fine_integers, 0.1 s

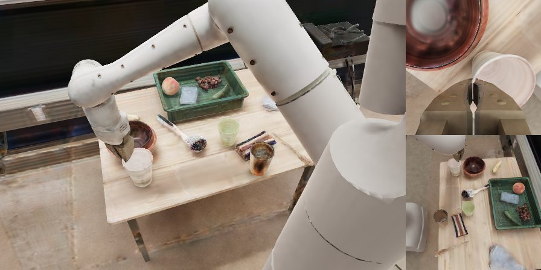R 469 307 97, -11 -11 -99, -68 -72 15, 8. Camera -108 255 754, 65 -22 -72, -31 -95 0
46876,30747,9728,27872,-11099,-899,786

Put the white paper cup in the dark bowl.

46917,30732,9735,27876,-11100,-898,600
